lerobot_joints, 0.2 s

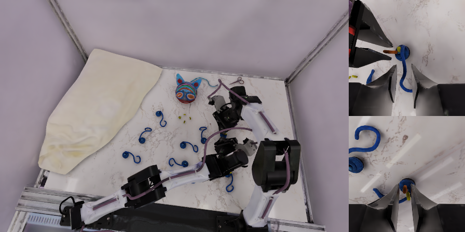R joints 5 121 93 -55 -15 -34, 399 -239 43, 10 29 -95, 66 -73 -15, 18. L joints -68 152 124 -7 -39 15, 343 -248 40, 81 -36 -46, -58 -60 -55, 22. Camera 54 -30 864, 44 2 -90, 6 -100 1
{"right_j1.pos": 4.6, "right_j2.pos": 120.6, "right_j3.pos": 93.2, "right_j4.pos": -55.2, "right_j5.pos": -15.2, "right_j6.pos": -34.0, "right_grip.pos": 21, "left_j1.pos": -68.4, "left_j2.pos": 152.0, "left_j3.pos": 124.1, "left_j4.pos": -7.0, "left_j5.pos": -38.6, "left_j6.pos": 15.2, "left_grip.pos": 26}

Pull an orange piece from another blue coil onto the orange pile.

{"right_j1.pos": 4.6, "right_j2.pos": 120.5, "right_j3.pos": 92.8, "right_j4.pos": -55.0, "right_j5.pos": -15.2, "right_j6.pos": -34.2, "right_grip.pos": 23, "left_j1.pos": -68.4, "left_j2.pos": 152.2, "left_j3.pos": 124.0, "left_j4.pos": -6.3, "left_j5.pos": -38.1, "left_j6.pos": 15.3, "left_grip.pos": 26}
